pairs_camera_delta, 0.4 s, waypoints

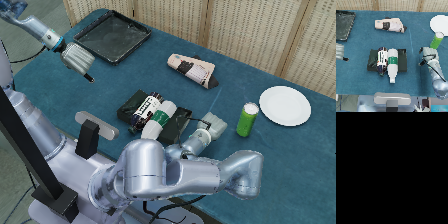R 117 74 1172, -52 9 85, 61 -66 44, 68, tips -36 88 122, -47 144 134, -49 80 93, -60 80 76, -71 82 58. L -323 -144 1223, -23 48 85, 84 54 -8, 88, tips 21 70 139, 34 147 151, 41 67 105, 50 71 82, 65 73 70. Camera 1060, 0 -60 -80

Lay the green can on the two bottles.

R: position x=+100 y=+28 z=-33 rotation rx=+19.4 ry=-3.0 rz=+21.8 grip=+25 thumb thumb_x=-2 thumb_y=-7 thumb_z=+5 index index_x=+2 index_y=+10 index_z=-1 | L: position x=+0 y=+0 z=+0 grip=+6 thumb thumb_x=+0 thumb_y=+1 thumb_z=+0 index index_x=+0 index_y=-1 index_z=+0
